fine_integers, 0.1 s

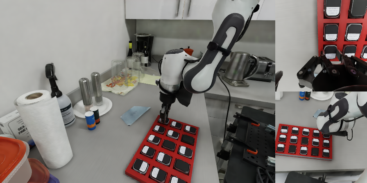R 483 146 37, 0 0 -100, -23 97 0, 41. Camera 248 645 483, 56 -67 -48, -76 -65 2
48336,14564,3655,-3669,31168,3,4085

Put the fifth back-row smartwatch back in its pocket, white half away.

48566,14548,2981,-3681,31149,-7,87
